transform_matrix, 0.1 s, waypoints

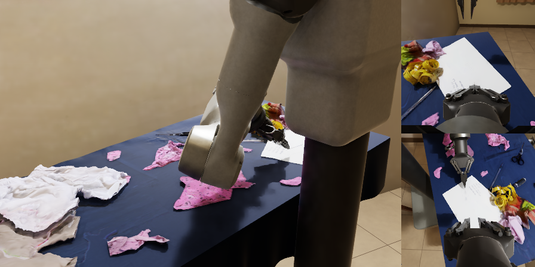R 255 -379 150, 9 37 -93, 97 -25 0, 23. L 264 -223 28, -12 -74 -67, -99 17 -1, 0. Camera -498 880 625, 66 -65 -39, -70 -71 0
right matrix: 0.230 0.969 0.094 0.255 0.897 -0.248 0.366 -0.379 0.378 0.000 -0.926 0.150; gripper: 0.023
left matrix: -0.117 -0.985 -0.123 0.264 -0.656 0.170 -0.735 -0.223 0.746 -0.005 -0.666 0.028; gripper: 0.000

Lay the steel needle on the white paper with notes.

right matrix: 0.235 0.966 0.107 0.256 0.895 -0.257 0.365 -0.379 0.380 0.010 -0.925 0.150; gripper: 0.022
left matrix: -0.118 -0.985 -0.123 0.265 -0.662 0.170 -0.730 -0.227 0.740 -0.005 -0.672 0.021
